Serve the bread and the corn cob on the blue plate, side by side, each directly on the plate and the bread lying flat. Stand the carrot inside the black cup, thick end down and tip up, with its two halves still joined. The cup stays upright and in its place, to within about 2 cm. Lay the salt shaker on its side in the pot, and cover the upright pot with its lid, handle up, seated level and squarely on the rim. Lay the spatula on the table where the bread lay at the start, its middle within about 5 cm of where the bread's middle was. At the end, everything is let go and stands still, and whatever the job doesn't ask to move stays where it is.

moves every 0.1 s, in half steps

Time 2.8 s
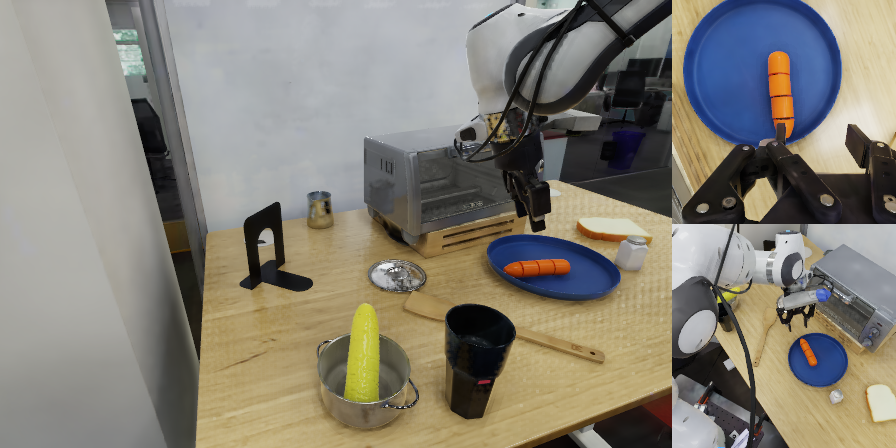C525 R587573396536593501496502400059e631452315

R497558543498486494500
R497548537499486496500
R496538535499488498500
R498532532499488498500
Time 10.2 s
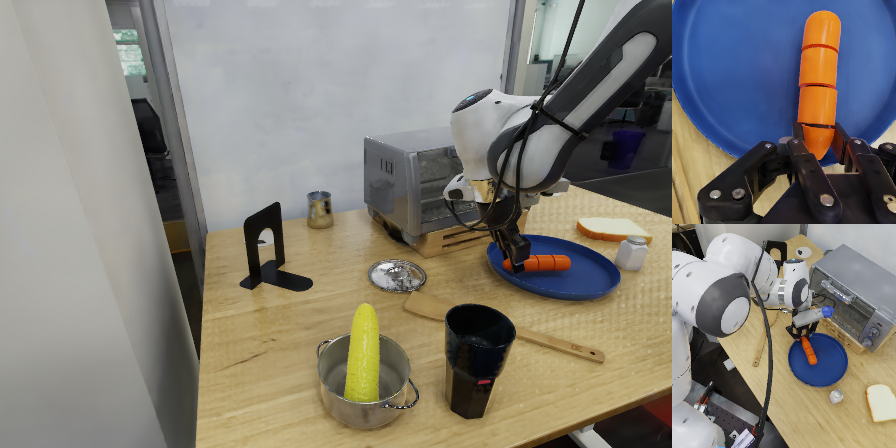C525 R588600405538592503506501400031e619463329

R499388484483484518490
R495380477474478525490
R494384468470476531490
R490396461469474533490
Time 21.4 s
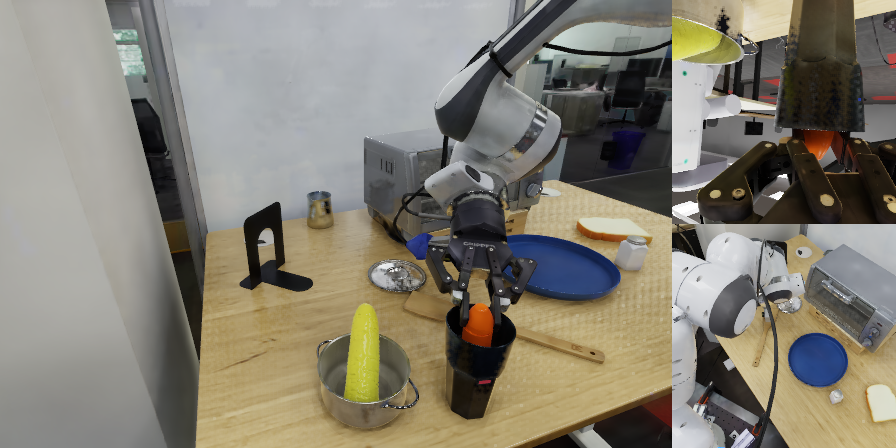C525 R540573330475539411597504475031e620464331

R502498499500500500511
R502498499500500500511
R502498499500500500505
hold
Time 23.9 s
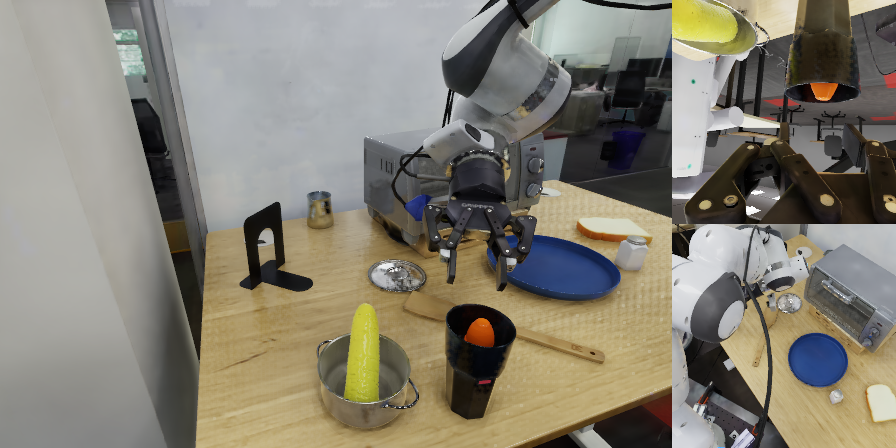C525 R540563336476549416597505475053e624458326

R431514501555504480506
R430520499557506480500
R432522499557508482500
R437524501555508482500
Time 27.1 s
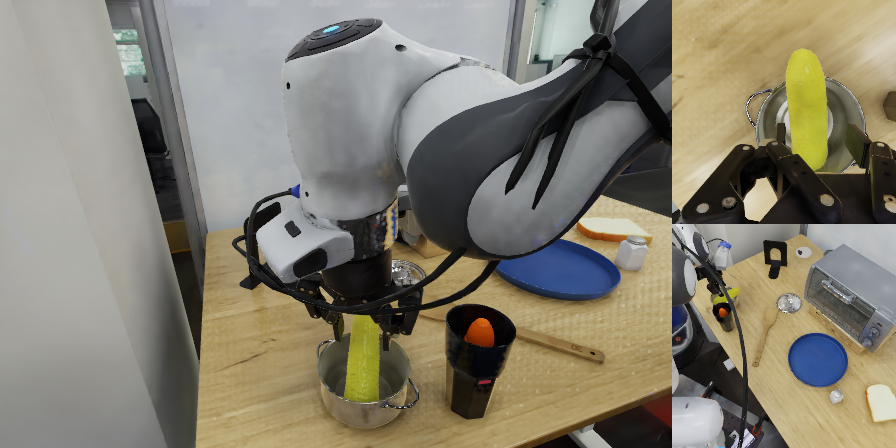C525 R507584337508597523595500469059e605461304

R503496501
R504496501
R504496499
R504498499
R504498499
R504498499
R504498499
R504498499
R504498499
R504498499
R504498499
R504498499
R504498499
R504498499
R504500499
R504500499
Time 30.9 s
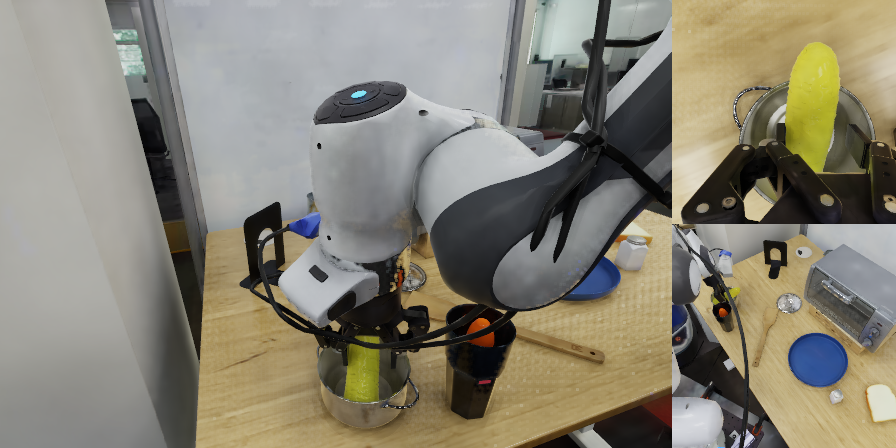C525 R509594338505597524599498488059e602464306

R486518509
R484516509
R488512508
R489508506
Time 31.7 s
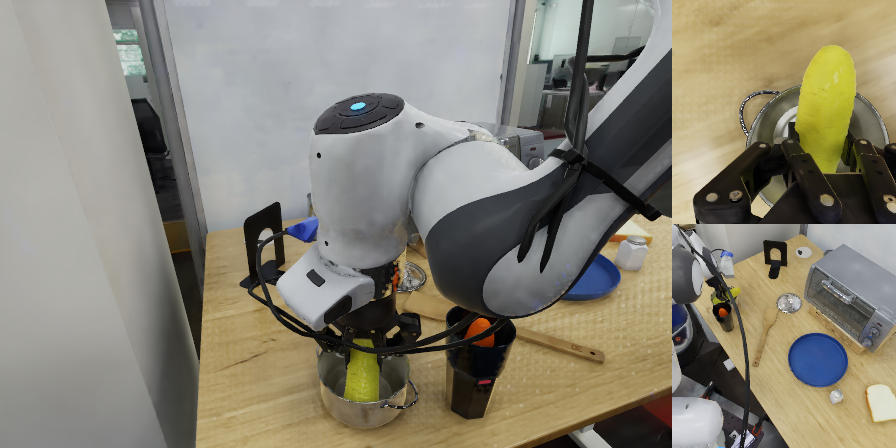C525 R507597340503597524599500488036e601465307

R500500500500500500463
R502500499499500498468
R502500499499500498468
R502500499499500498468
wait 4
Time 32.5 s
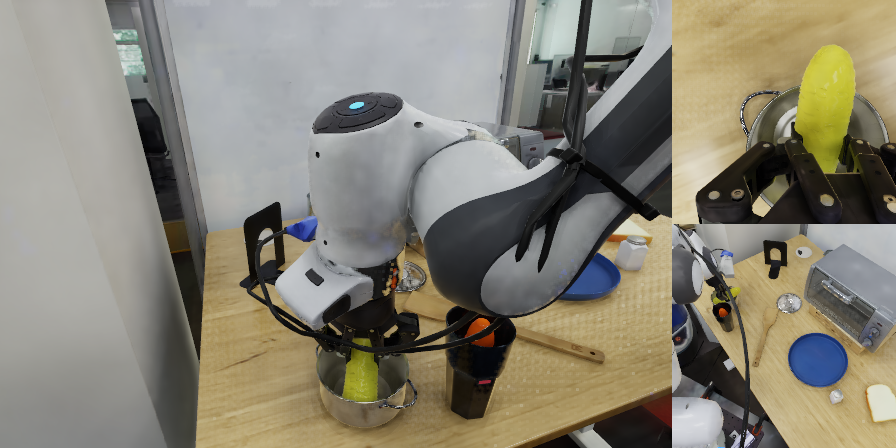C525 R507596340503597524599500488033e601465307

hold
hold
hold
hold
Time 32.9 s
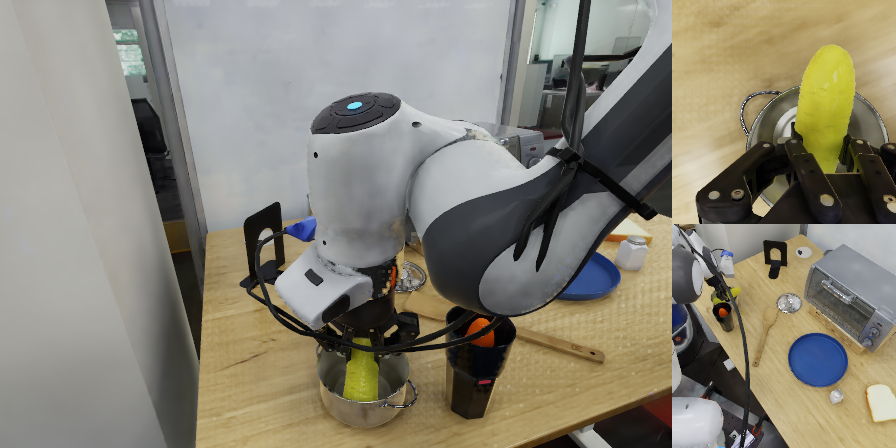C525 R507596340503597524599500488033e601465307

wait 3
R501494497
R501488497
R501470497
R499452498
R503414501499502503490
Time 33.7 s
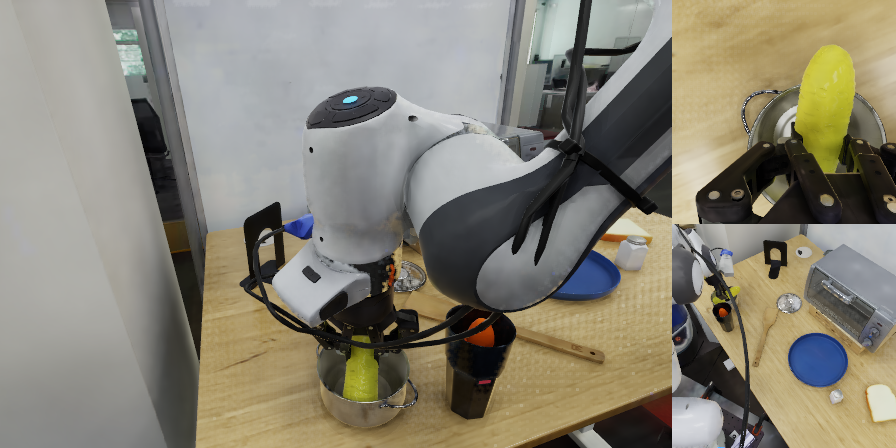C525 R506594340504597524599499488033e602464307

R507384502499504503490
R517388507497512503490
R526404510495520504490
R540438519492530502490
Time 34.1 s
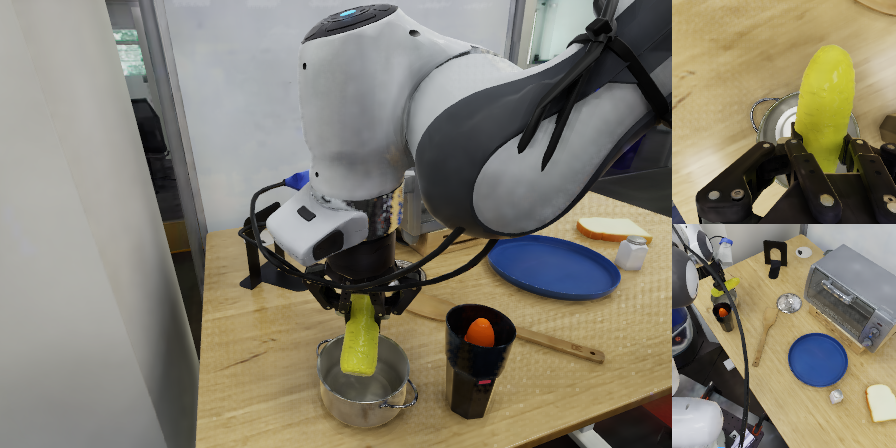C525 R507580342505597523598499481033e607460305

R549466528492540502490
R555486535493550504490
R558494538493556504490
R563496539494558506490
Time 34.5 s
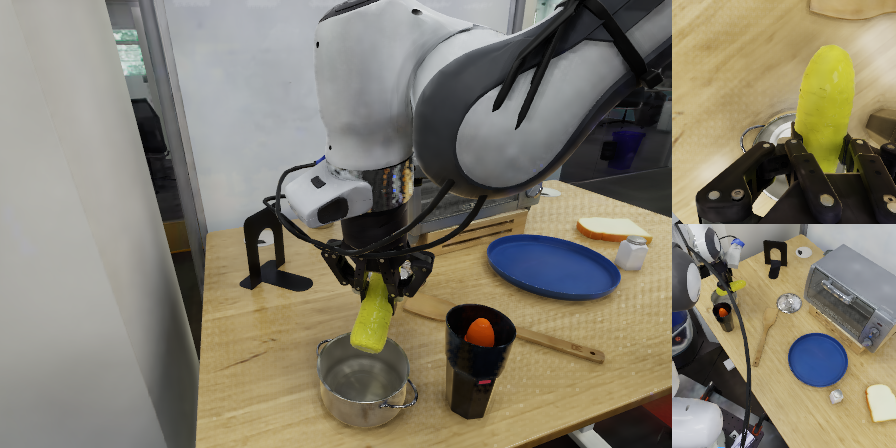C525 R514578348509598518592499460033e610458307

R565494538494560506490
R566492536494560508490
R566490536494562508490
R566490536495562510490
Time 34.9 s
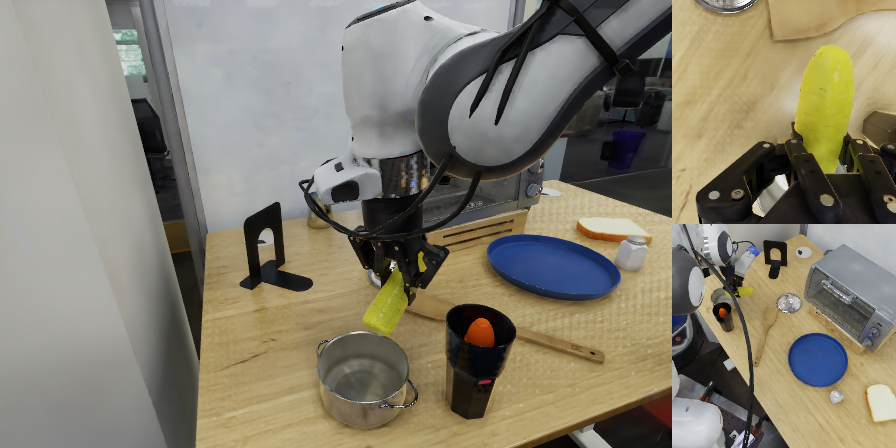C525 R521579355511599512577499436033e612458309

R566490536495562510490
R563490534497560509490
R562492535497560511490
R560494536497560511490
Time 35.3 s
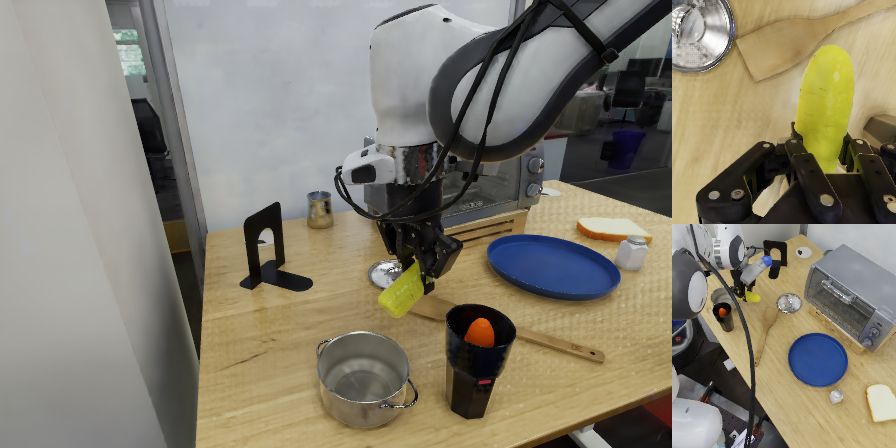C525 R530580361512599506555498417033e616456310

R560494536498562513490
R558494538500562515490
R556494539500562515490
R556496539502562514490
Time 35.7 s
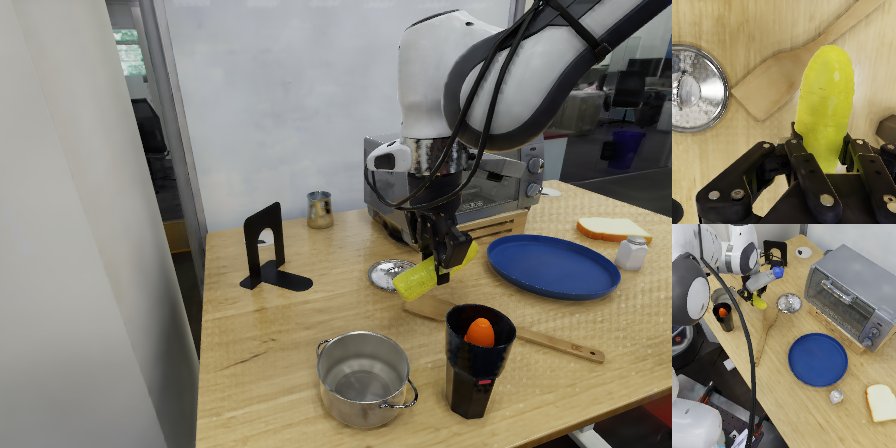C525 R538580368510600501529498404033e619455311

R556496537503562516490
R556496537503562516490
R556496537503562516490
R558494538503562516490
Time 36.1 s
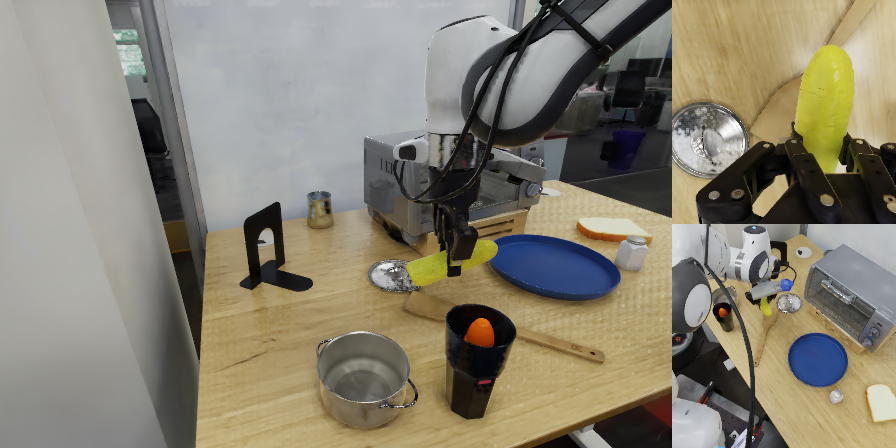C525 R545581375506600499501499400033e622454312

R556494539505562515490
R556494539504562513490
R556496537506562513490
R556496537507562515490
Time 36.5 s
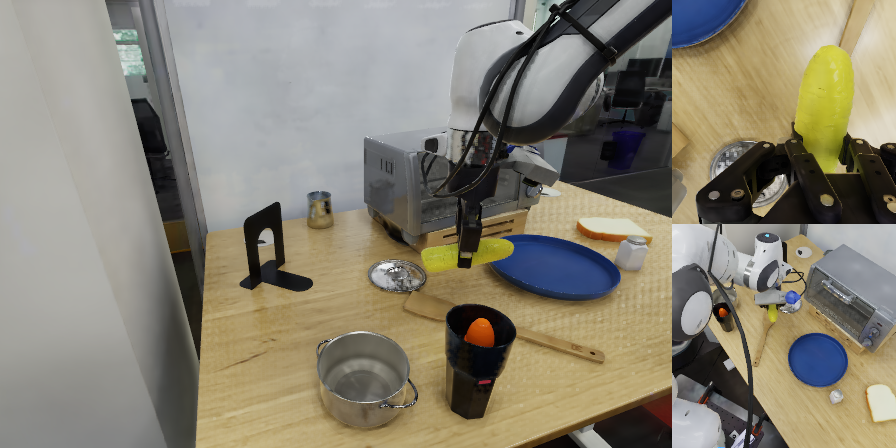C525 R553582382502600500472500404033e625453313

R556498537507562515490
R556498537507562515490
R556498537506562513490
R556496537508562512490
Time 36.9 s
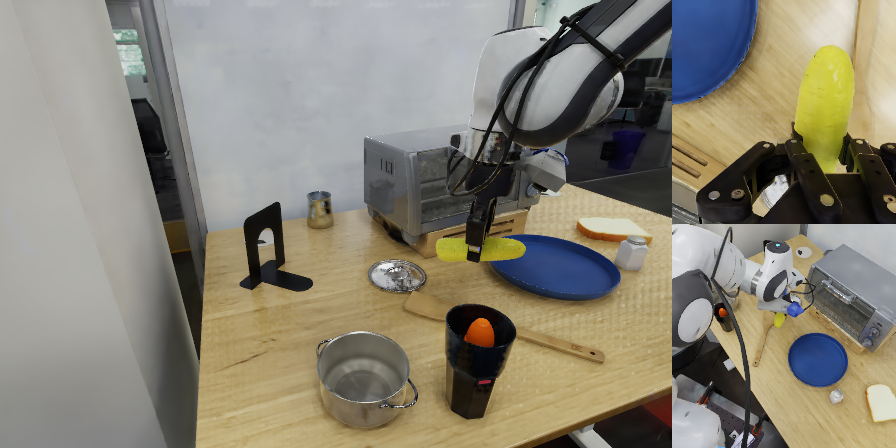C525 R561584389498600502446501416033e627452314

R556496537508562512490
R556498537510562512490
R556498539510562512490
R556500539510562512490
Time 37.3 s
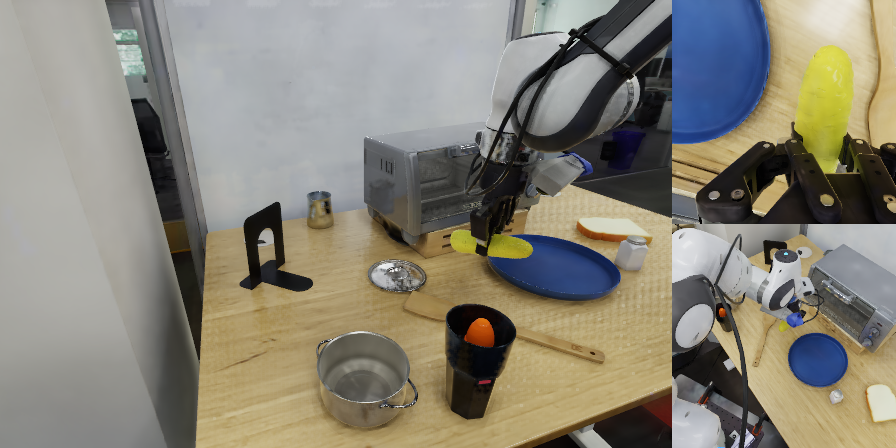C525 R569585396497600506424501435033e629452314

R556500539512560511490
R557502541511560509490
R557504541513560508490
R555504539513556506490
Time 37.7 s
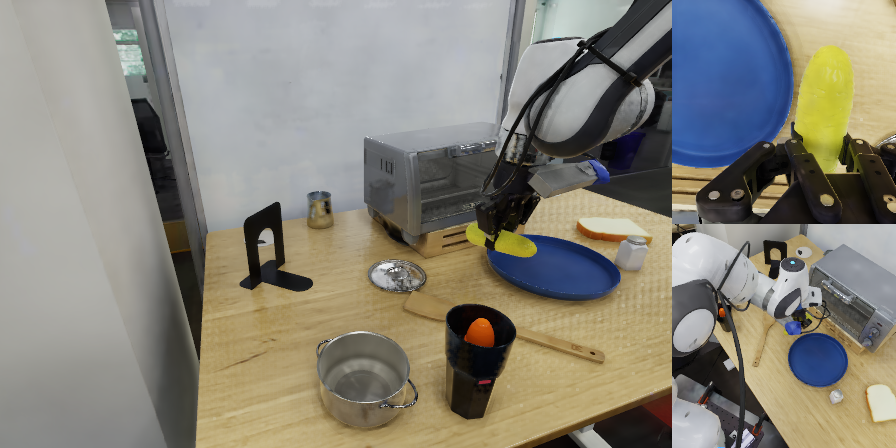C525 R576586402496599511408500460033e630452315

R550506537512550505490
R541508531509542503490
R528506521509530503490
R523506518509524501490
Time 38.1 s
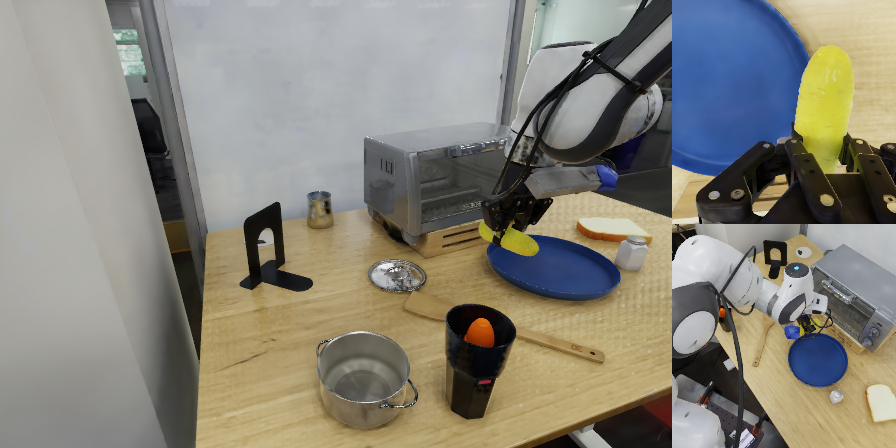C525 R582587406497599514402500478033e630452316

R520504517509522501490
R520504517509522501490
R520504517509520501490
R518504515509520501490
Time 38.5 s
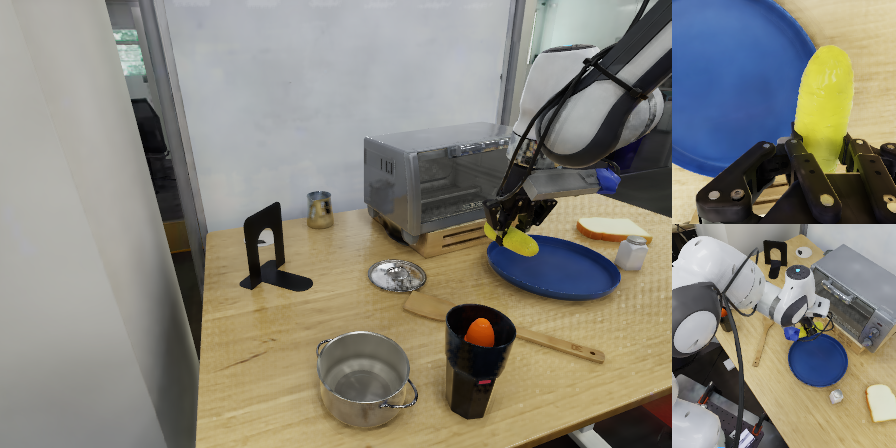C525 R584588408499599516401501488033e629453317

R518504515509520501490
R514504512507518502490
R509502510507512502490
R504498507507508502490
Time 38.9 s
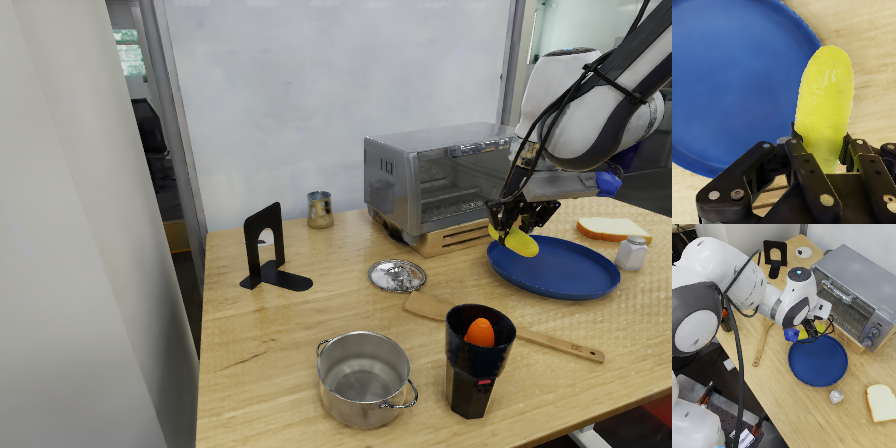C525 R586589409500599516400501494033e629453318

R502498506507506502490
R501496504507504502490
R501496504507504502490
hold
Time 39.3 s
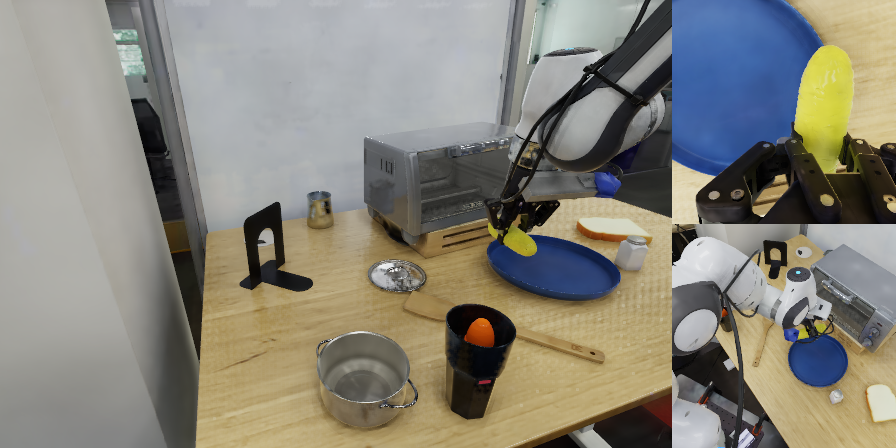C525 R586589410500598518400501495033e629453318

R503500497
R503500497
hold
R502496499
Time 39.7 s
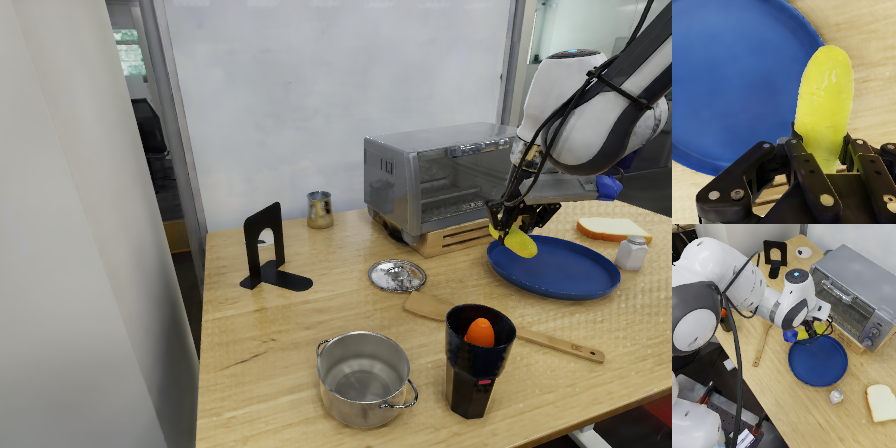C525 R586589410500598520400500496033e628453317

R499496498
R499496498
R499496498
R499496498
R499496498
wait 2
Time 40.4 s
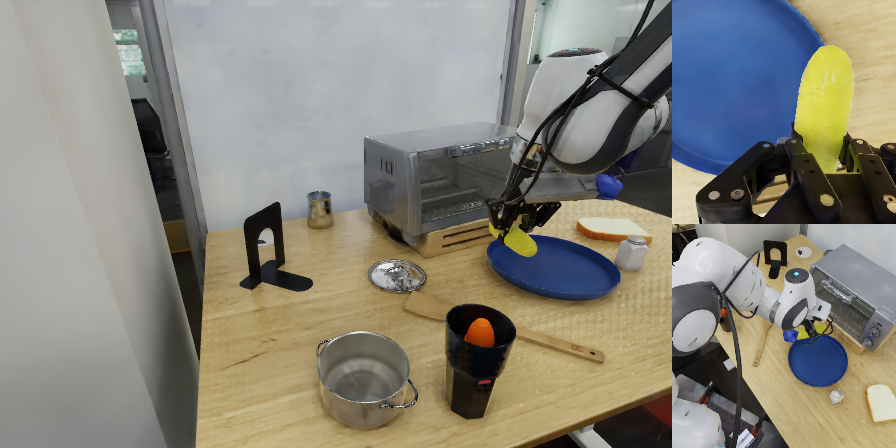C525 R586589410499598520400500496033e629453317

hold
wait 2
R514508510500514500490
R523514518502526499490
R526518523504530499490
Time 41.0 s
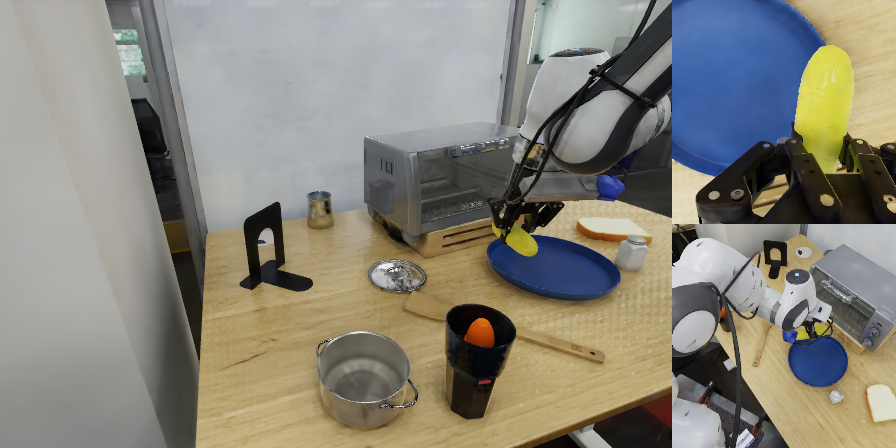C525 R588589411500598520400499503033e629453317

R525524526504528499490
R519528526506526498490
R514528525506522498490
R510526526505520496490
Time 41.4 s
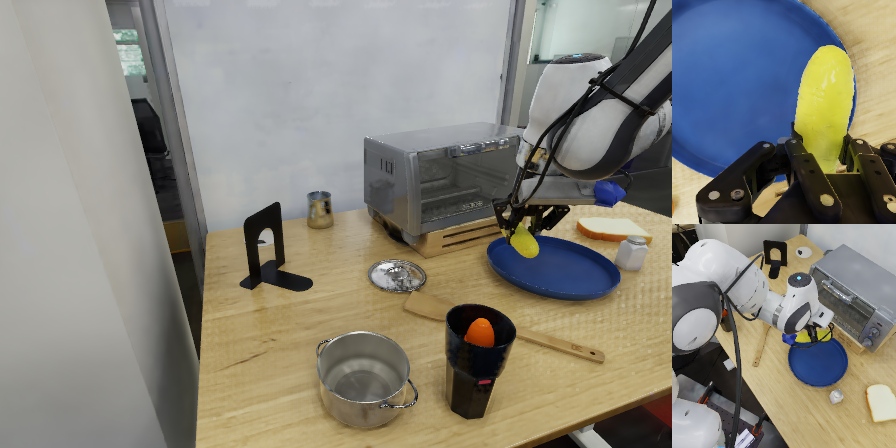C525 R591591412502598521401499515033e628454318

R507522523503514497490
R505520523505514496490
R505520528506516498490
R502516527506512498490
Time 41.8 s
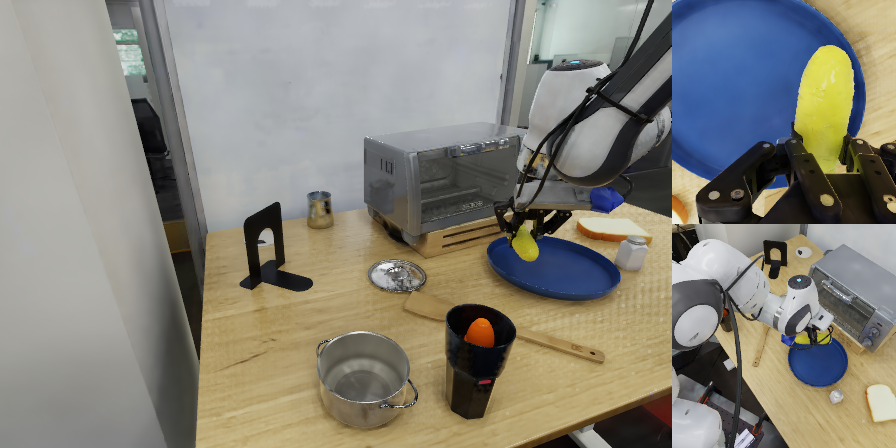C525 R593593413504598521403499523033e626455319

R500516525503508497490
R500514525503506497490
R497512524503506497490
R497510524503504497490
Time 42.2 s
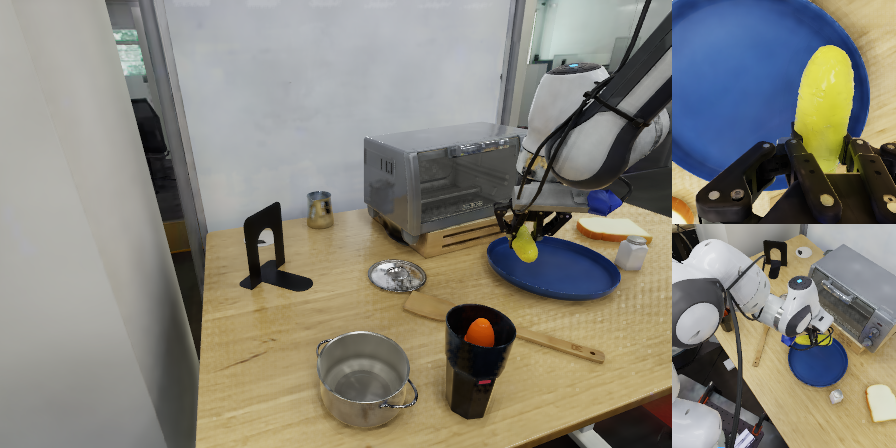C525 R594594413505598521403499526033e625455319

R497510522
R496508520
R496508520
R496508520
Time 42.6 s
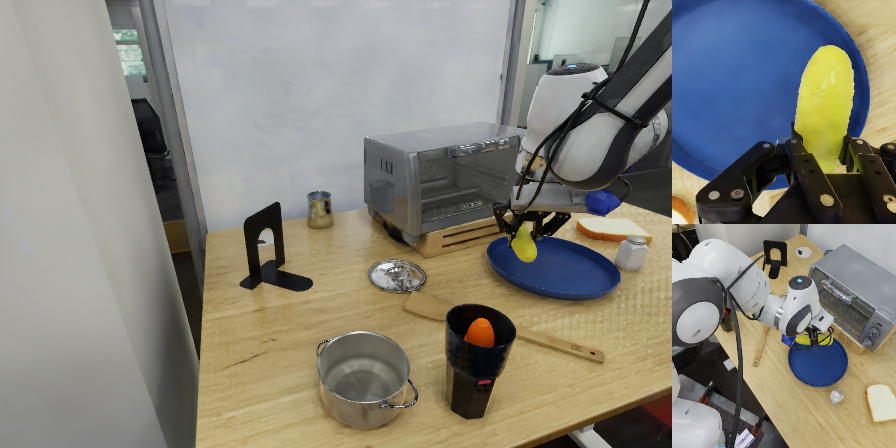C525 R594594414506597522404500527033e625455319

R495508518
R498508513
R498506507
hold
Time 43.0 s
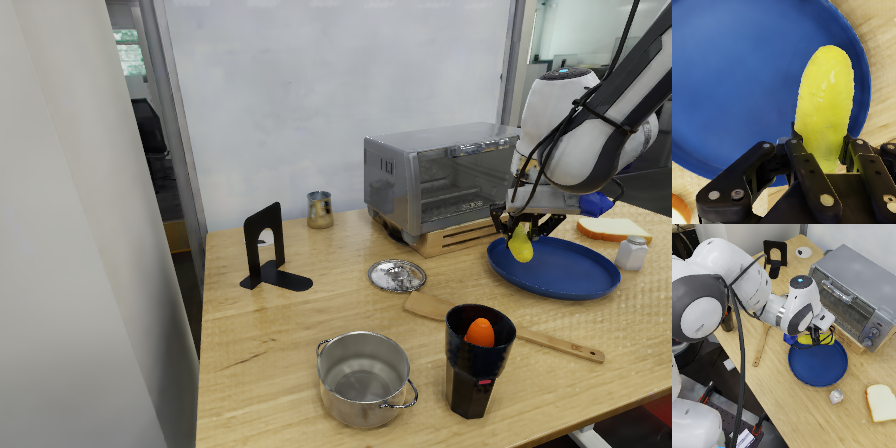C525 R593595416507597523404501527033e622457321

hold
R499496498
R499496496
R499496496
R499498496
R499498496
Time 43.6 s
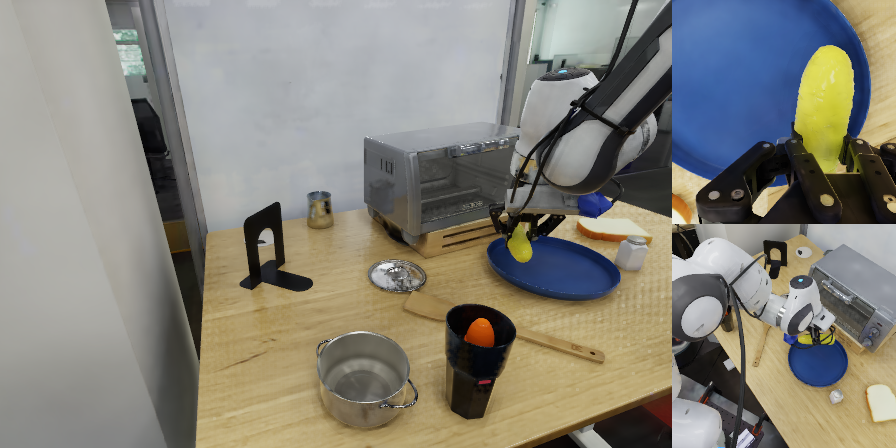C525 R593595417507597523404501527033e622457321

R499498496
R501498496
R501498496
R501498496
R501498496
R501498496
R501498496
R501498496
R503500495
R503500497
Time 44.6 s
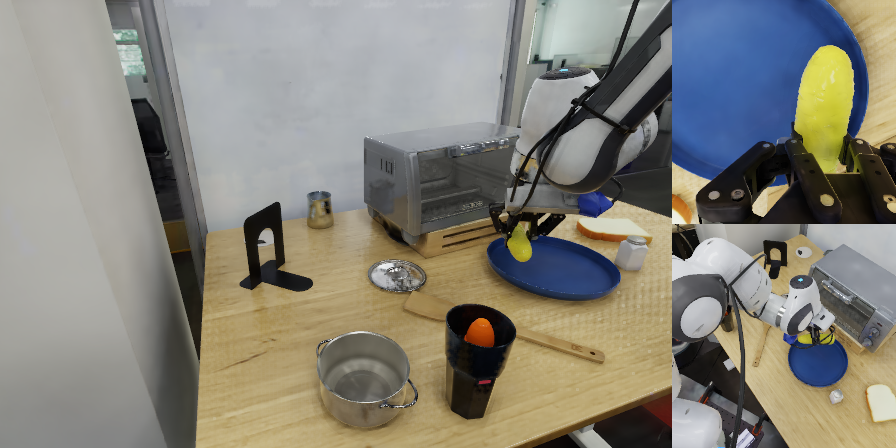C525 R593595416507597523404500527033e622457321

hold
hold
hold
hold
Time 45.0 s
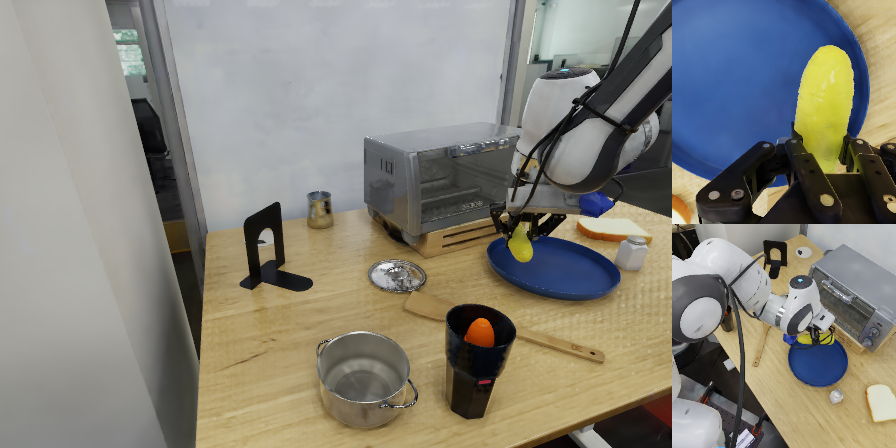C525 R593595416507597523404500527033e622457320

R501510502
R501518502
R501526502
R499532504
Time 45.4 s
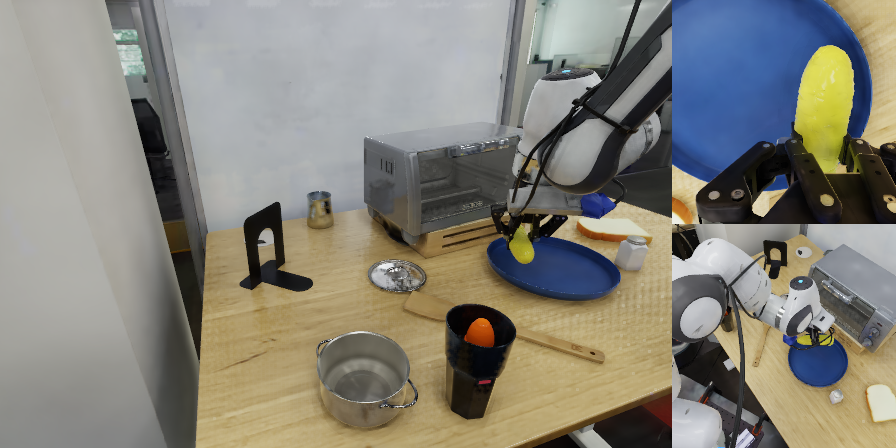C525 R594596415506597522404500527033e622457321

R496536508
R497538509
R497534509
R497532511
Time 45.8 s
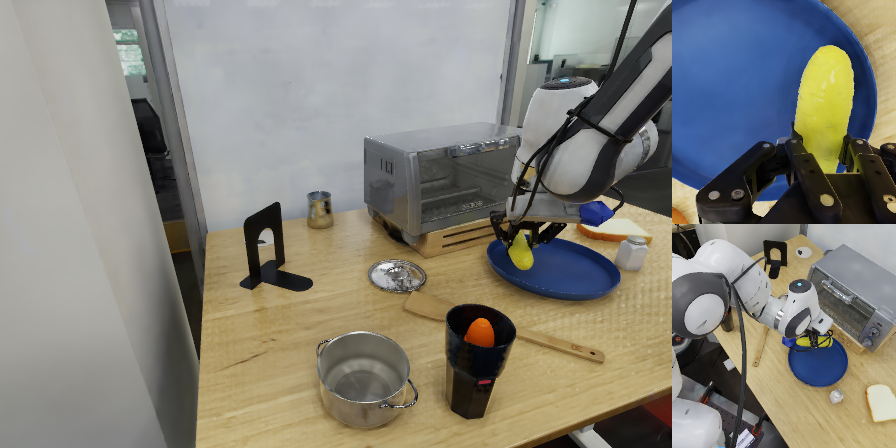C525 R593599415506597522404500527033e620458322

R498530513
R498528513
R498524513
R498520513
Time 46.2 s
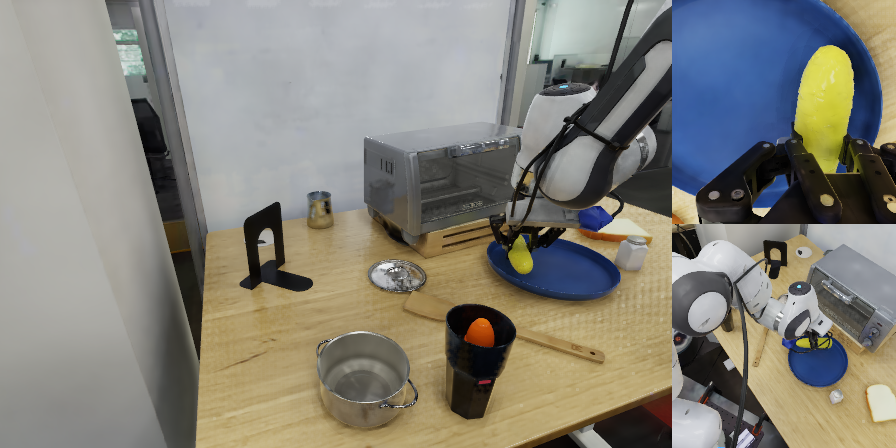C525 R594601415507597522404500527033e619459323

R496516514
R496514514
R496512514
R497510511
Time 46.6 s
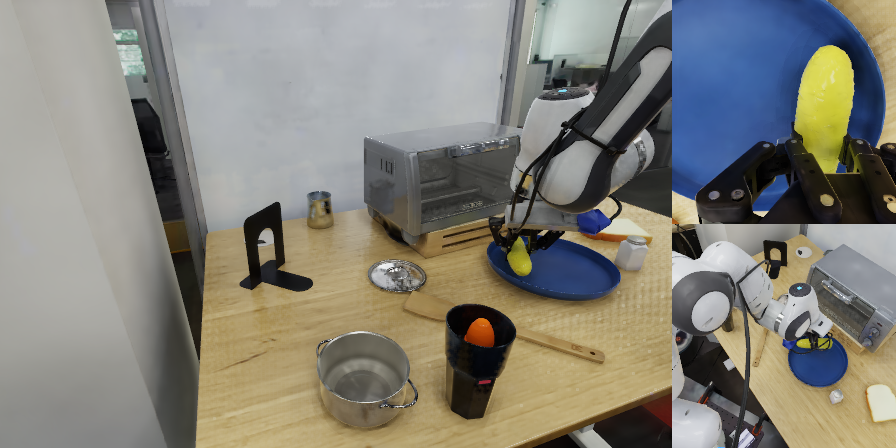C525 R593602415506597522404500527033e618460324

R497506509
R497502505
hold
hold
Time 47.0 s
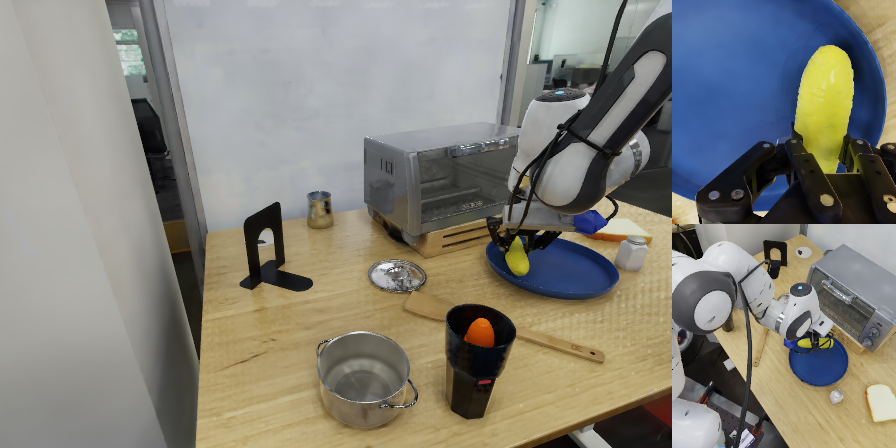C525 R593603417507597523404500527033e618461324

hold
hold
R499500498500500500522
R499500498500500500522
R499500498500500500522
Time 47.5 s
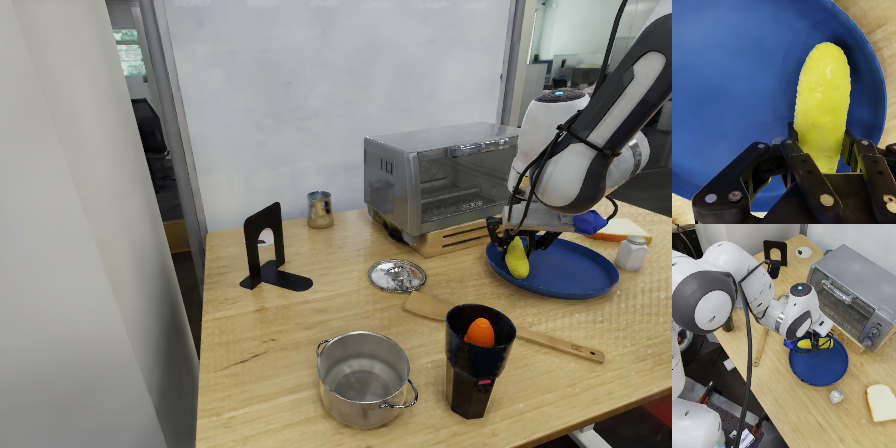C525 R593603416507597523404500527044e618461324

R499500498500500500515
R500498500501502502506
hold
hold
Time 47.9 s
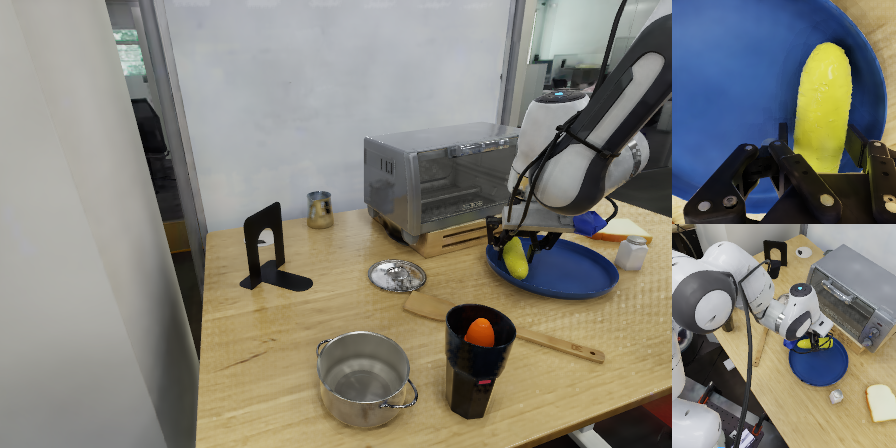C525 R593603416507597523404500527055e617461324

hold
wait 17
R501492497
R501486497
R501470496
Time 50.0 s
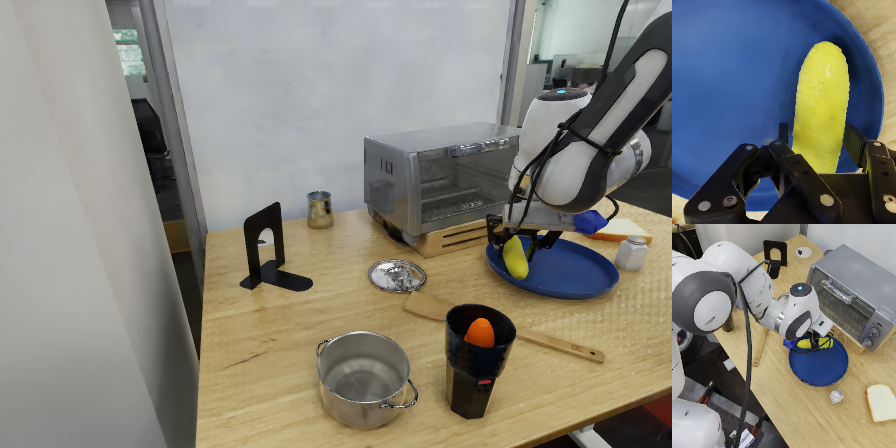C525 R593602416505597523404499528055e618460324

R502456493
R512440486497506499500
R522428476496510499500
R537424471492520502534
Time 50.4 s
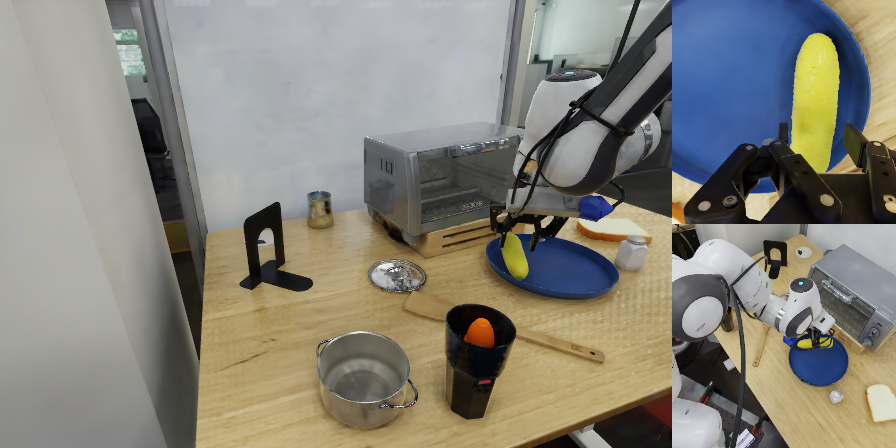C525 R593594416504597523405497531056e623457320

R551426469491526505534
R567438474488534510532
R580448481488538510523
R585460492487542512514
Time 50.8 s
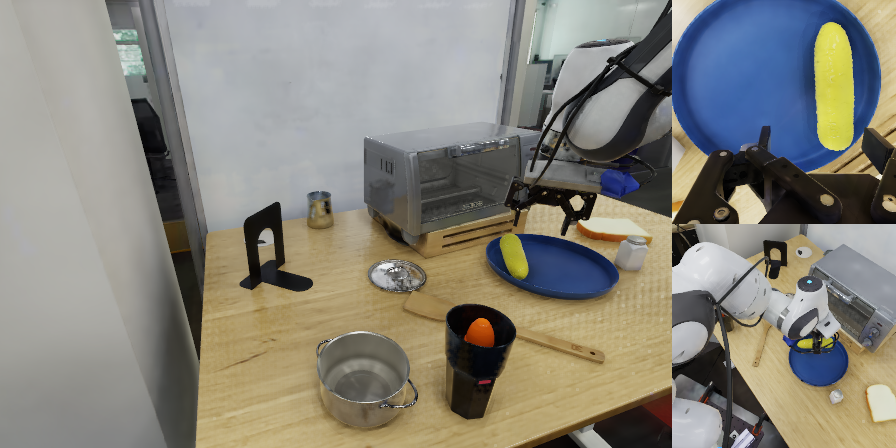C525 R603585414502598519411493545086e633451316

R589468501486544515506
R588476514486546515500
R587482523486546515500
R585488530485544513500
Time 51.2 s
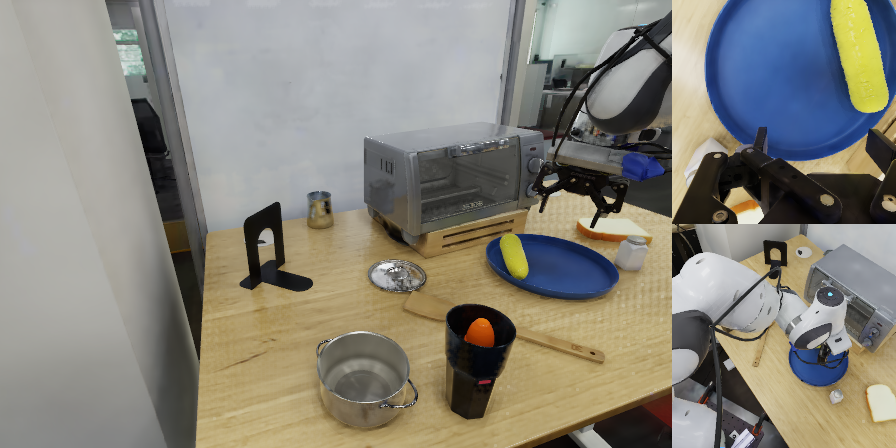C525 R616582416496599513426488566088e640450315

R582490539487542512500
R581494550487540512500
R581498556487540512500
R581508564487540511500
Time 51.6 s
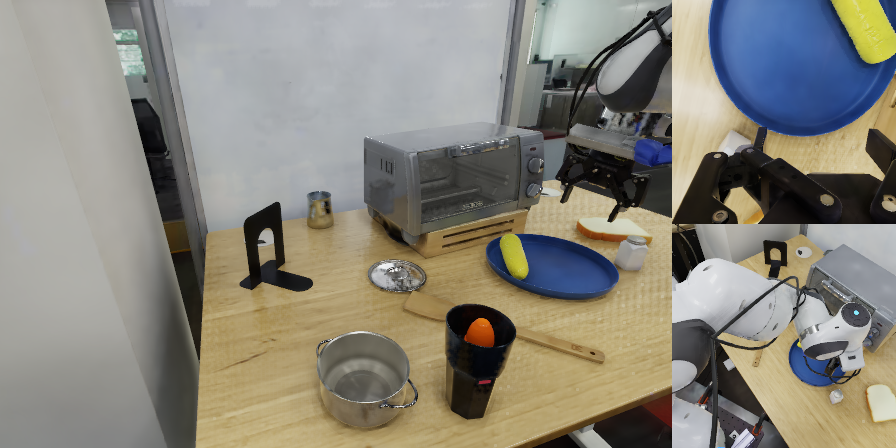C525 R627580420489599510441485580088e642450316

R581514569486540509500
R578522574484540509500
R575526577484538509500
R570532581484538509500
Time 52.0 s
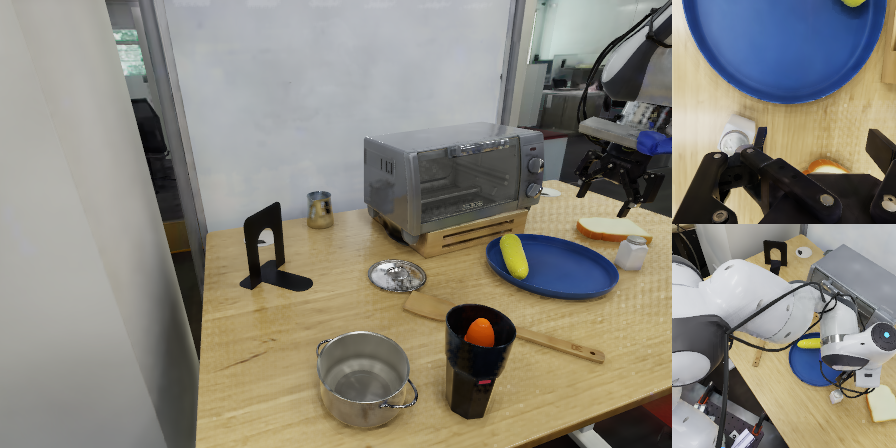C525 R640581428482598508465486593088e639454325

R567538584484538509500
R558546584485538511500
R553552586485538511500e483574604
R544560587485540511500
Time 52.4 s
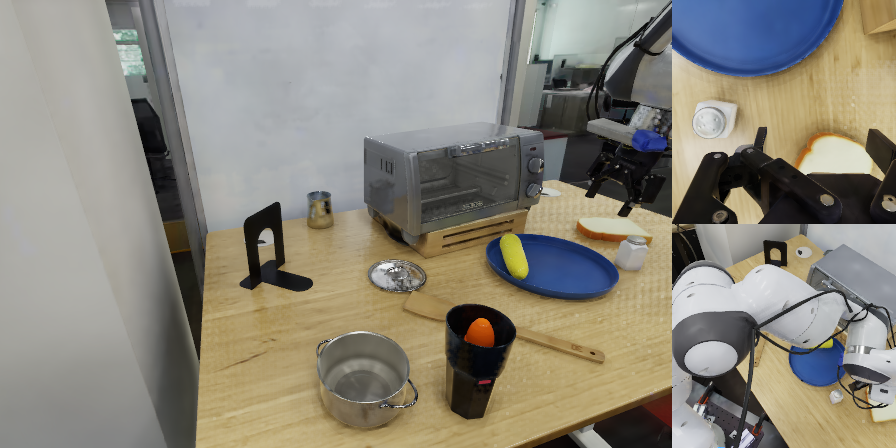C525 R650586438475597507486489598088e637460335

R535564583485540511500
R521554567488530508500
R511552560487526506500
R501548554487524506500
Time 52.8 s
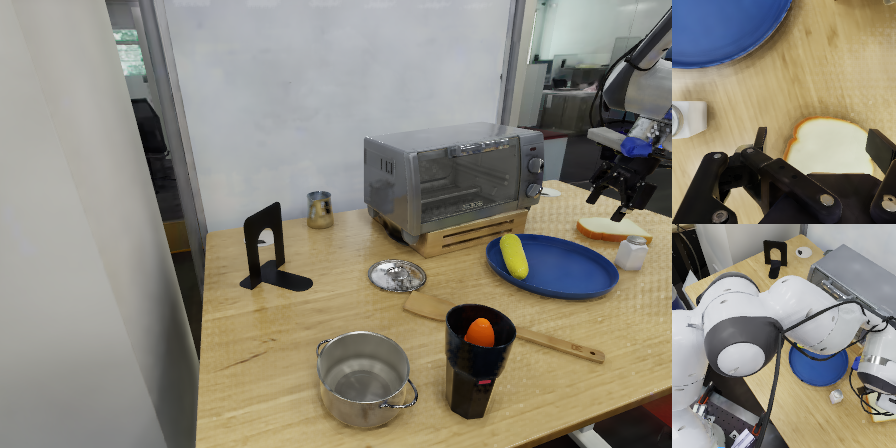C525 R654592446471595508502493600088e638468345

R497544549487522506500
R499540544489520506500
R500538538490516503500
R498534532490514503500
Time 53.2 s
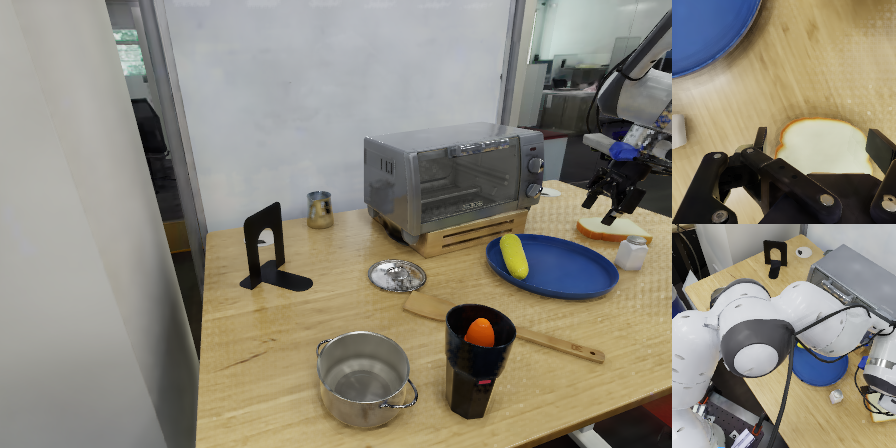C525 R654597450468595508511495599088e638473350

R495530529490512503500
R494528527492512502500
R495522523492508502500
R496522520492508502500
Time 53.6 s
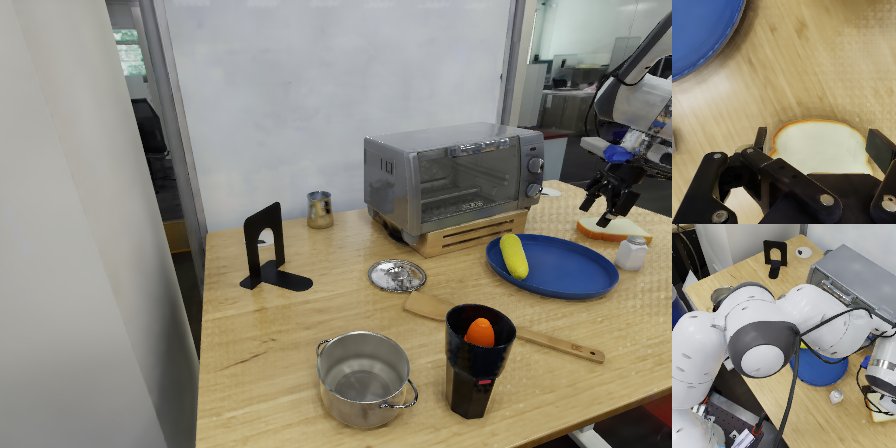C525 R654599452467594508516497599088e638475352

R496522520492508502500
R495522518494508502500
R495520516494506502500
R494518514494504500500
